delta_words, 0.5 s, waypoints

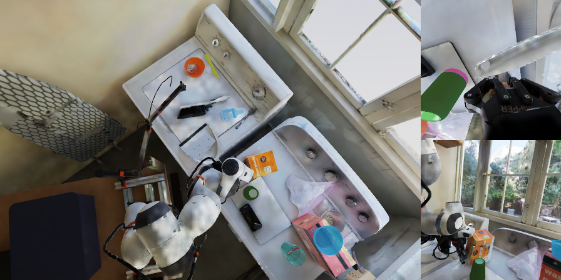R 159 1317 106, 21 98 6, -27 0 96, 23. Camera 1345, 1 98 20, 100 -1 0

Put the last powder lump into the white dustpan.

R right 3 down 14 away 2 tipaway 0 close 1
